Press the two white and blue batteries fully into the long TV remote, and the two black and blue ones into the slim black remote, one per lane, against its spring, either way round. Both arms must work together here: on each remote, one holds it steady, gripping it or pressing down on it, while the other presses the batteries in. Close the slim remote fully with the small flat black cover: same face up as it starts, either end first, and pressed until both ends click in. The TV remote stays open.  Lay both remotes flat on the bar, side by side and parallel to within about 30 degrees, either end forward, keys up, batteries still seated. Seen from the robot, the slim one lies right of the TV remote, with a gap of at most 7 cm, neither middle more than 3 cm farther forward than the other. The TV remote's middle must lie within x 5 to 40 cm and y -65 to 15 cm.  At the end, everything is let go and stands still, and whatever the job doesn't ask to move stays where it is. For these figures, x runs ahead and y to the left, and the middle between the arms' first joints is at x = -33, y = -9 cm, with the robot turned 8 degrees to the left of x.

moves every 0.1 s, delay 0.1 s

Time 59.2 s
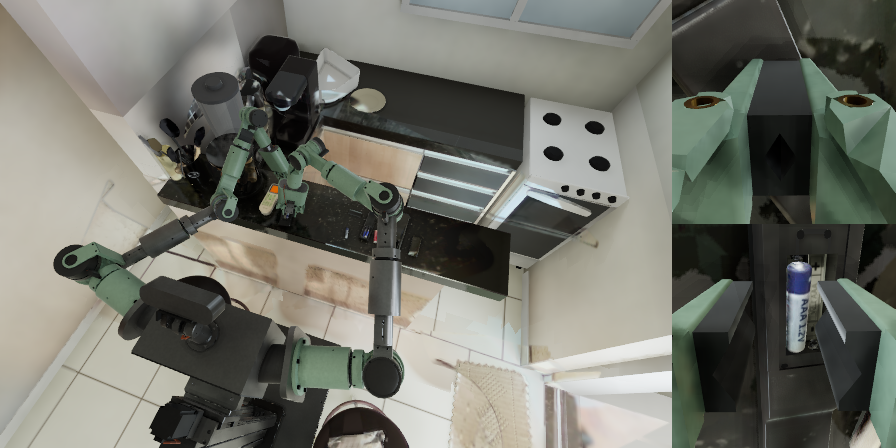C560 R456752411480598509403479510025e535664359 L458755442536590477575457451000e405715398

R500482500
R500484500
R500491500
R500497500
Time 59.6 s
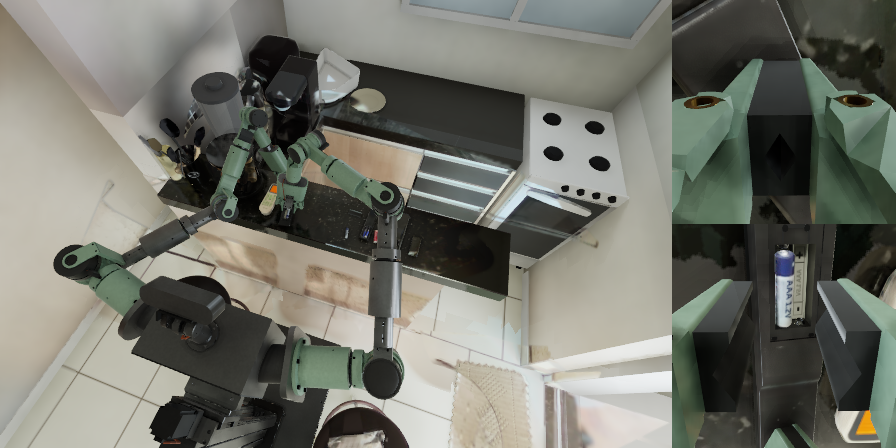C560 R456745411480598509403479510025e535661358 L458755442536590477575457451000e405715398

hold
hold
R517502498499500498500e509498498
R559505490498500493500e535492492
R602509476497500489500e564486482
